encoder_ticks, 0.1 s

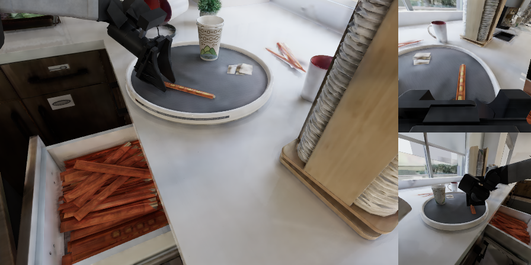R joints 13 152 135 -46 57 54, 584 4 38, 42 -76 -49, -85 -52 7, 54. Camera 300 -493 393, 46 56 -69, 79 -62 2
2190,3781,3584,1524,2695,2666,54

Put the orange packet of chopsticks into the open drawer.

2194,3782,3587,1555,2713,2670,55
